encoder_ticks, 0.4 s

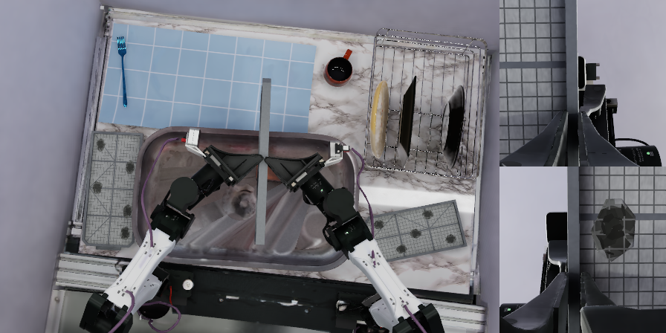R joints 38 82 57 23 -9 88, 334 29 325, 68 73 -2, -1 -2 -100, 7. L joints -25 69 47 22 17 -90, 334 70 325, 77 -64 -1, 1 -1 100, 7. Camera 148 55 1505, 14 2 -99, 13 -99 0
2475,2976,2700,2313,1945,3050,7,1764,2834,2585,2294,2238,1023,7

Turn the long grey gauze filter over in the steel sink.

2477,2973,2698,2311,1936,3058,0,1767,2829,2586,2284,2252,1020,24
